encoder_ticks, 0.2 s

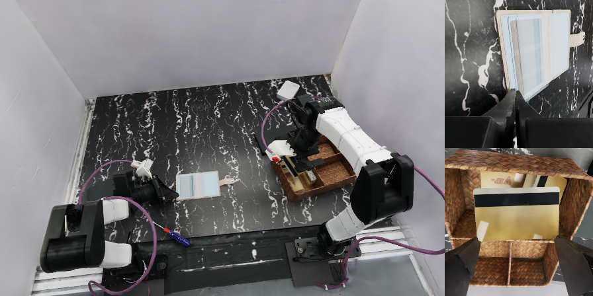R joints 10 88 74 -77 -12 -100, 266 -259 137, -5 18 -98, 94 33 1, 85. L joints 0 81 16 17 43 -24, 239 181 17, 49 -68 -54, -9 -66 75, 0. Camera -143 26 891, 54 -4 -84, -10 -99 -2
2161,3051,2891,1171,1914,914,85,2049,2974,2231,2238,2537,1774,0

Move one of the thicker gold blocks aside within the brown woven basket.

2126,3078,2909,1181,1926,1030,79,2049,2985,2227,2227,2516,1777,0
